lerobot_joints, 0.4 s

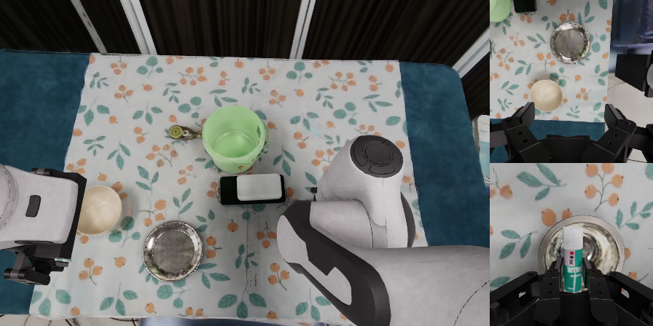R joints 29 5 -19 -149 6 152 53, 425 -175 90, -4 1 -100, -100 5 4, 23. L joints 0 -41 1 -154 0 113 45, 333 251 318, 2 -1 -100, -100 0 -2, 85. Camera 257 -8 834, 36 0 -93, 4 -100 1
{"right_j1.pos": 29.2, "right_j2.pos": 5.2, "right_j3.pos": -18.7, "right_j4.pos": -148.9, "right_j5.pos": 5.6, "right_j6.pos": 151.9, "right_j7.pos": 53.4, "right_grip.pos": 27, "left_j1.pos": -0.5, "left_j2.pos": -41.4, "left_j3.pos": 1.0, "left_j4.pos": -153.6, "left_j5.pos": 0.0, "left_j6.pos": 113.5, "left_j7.pos": 45.1, "left_grip.pos": 100}

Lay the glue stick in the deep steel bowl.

{"right_j1.pos": 30.3, "right_j2.pos": 1.7, "right_j3.pos": -18.8, "right_j4.pos": -153.2, "right_j5.pos": 1.4, "right_j6.pos": 154.5, "right_j7.pos": 56.4, "right_grip.pos": 0, "left_j1.pos": -0.5, "left_j2.pos": -41.4, "left_j3.pos": 1.0, "left_j4.pos": -153.6, "left_j5.pos": 0.0, "left_j6.pos": 113.5, "left_j7.pos": 45.1, "left_grip.pos": 100}
